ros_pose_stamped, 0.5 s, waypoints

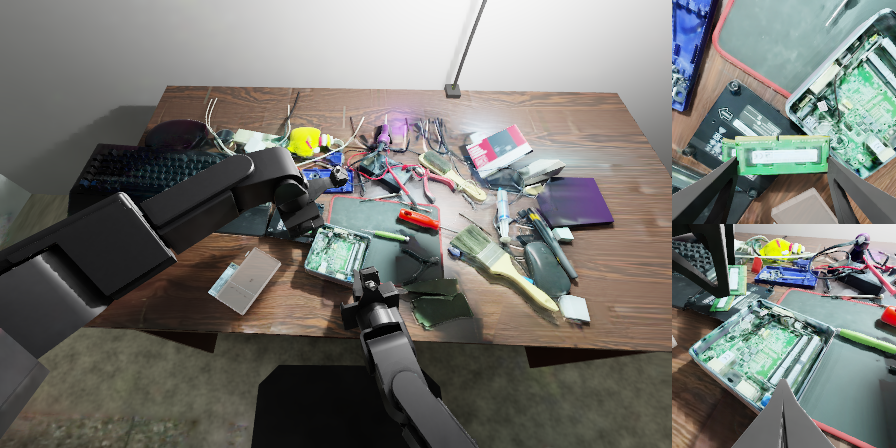R 420 -3 42, 89 26 -38, 28 -96 -1, 0. L 530 102 73, 10 -13 -99, -91 -41 -4, 68. Base. Camera 218 27 603, 49 2 -87, 1 -100 -1
right_pose: {position: {x: 0.4203, y: -0.0027, z: 0.0422}, orientation: {x: -0.823, y: -0.113, z: -0.550, w: 0.083}}
right_gripper: {position: 0.0000}
left_pose: {position: {x: 0.5299, y: 0.1015, z: 0.0731}, orientation: {x: 0.836, y: -0.543, z: 0.075, w: 0.027}}
left_gripper: {position: 0.0681}
base: {forward: 0.0000, left: 0.0000, turn_left: 0.000}

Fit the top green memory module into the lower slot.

right_pose: {position: {x: 0.4075, y: -0.0064, z: 0.0170}, orientation: {x: -0.841, y: -0.120, z: -0.522, w: 0.078}}
left_pose: {position: {x: 0.5062, y: 0.0822, z: 0.0732}, orientation: {x: 0.734, y: -0.678, z: 0.049, w: 0.005}}
left_gripper: {position: 0.0570}
base: {forward: 0.0000, left: 0.0001, turn_left: 0.000}
